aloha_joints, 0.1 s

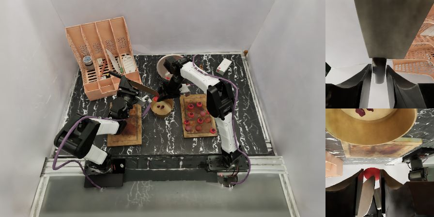R joints 33 126 111 -72 -27 109, 324 26 127, -19 40 -90, -96 -26 9, 26. L joints -28 85 21 67 -17 109, 377 198 227, 98 -18 6, 11 29 -95, 22. Camera -203 23 971, 48 -1 -88, -4 -100 -1
[-0.484, 1.485, 0.369, 1.170, -0.295, 1.894, 0.24, 0.578, 2.200, 1.942, -1.251, -0.465, 1.906, 0.29]

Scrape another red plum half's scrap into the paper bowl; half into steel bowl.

[-0.477, 1.477, 0.370, 1.150, -0.293, 1.899, 0.00, 0.578, 2.194, 1.937, -1.245, -0.405, 1.903, 0.27]
